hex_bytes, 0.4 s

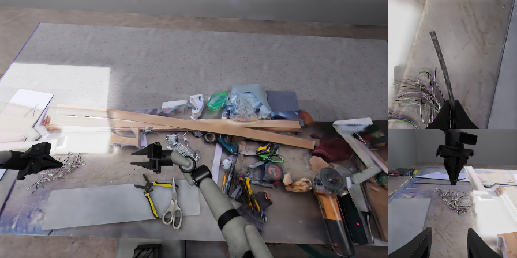R -195 529 108, -100 0 -4, -4 0 100, 29. L -497 587 94, 47 88 2, 31 -15 -94, 3. Camera 691, 3 92 39, 100 -3 0

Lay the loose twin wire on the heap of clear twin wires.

80280080480D80B7FCAAD4496F683C9793397F8FFF
